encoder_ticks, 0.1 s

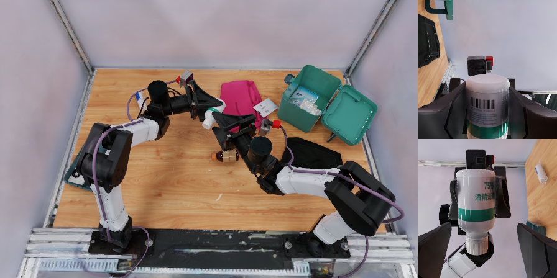R joints 48 87 34 54 20 89, 322 8 231, 89 46 1, 1 0 -100, 79. L joints -18 108 61 48 57 -90, 375 7 240, 24 -97 1, -2 0 100, 44. Camera -170 18 979, 50 2 -87, 2 -100 -1
2592,3038,2438,2662,2280,3062,79,1838,3276,2746,2595,2702,1027,44

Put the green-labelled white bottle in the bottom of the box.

2595,3072,2481,2661,2294,3065,78,1837,3282,2748,2594,2701,1026,0
